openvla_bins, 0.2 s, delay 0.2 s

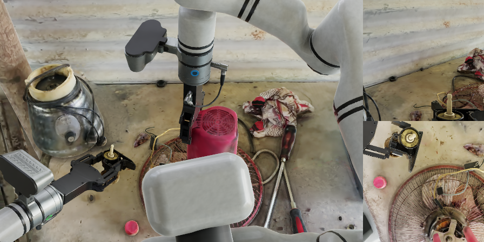R 21 11 779, -1 66 75, 32 -71 63, 59. L -160 91 830, 55 -35 76, 81 45 -38, 44. Camera 812, 0 -66 -75

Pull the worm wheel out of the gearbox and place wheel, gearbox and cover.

126 138 139 128 128 128 79 128 128 128 128 128 128 0
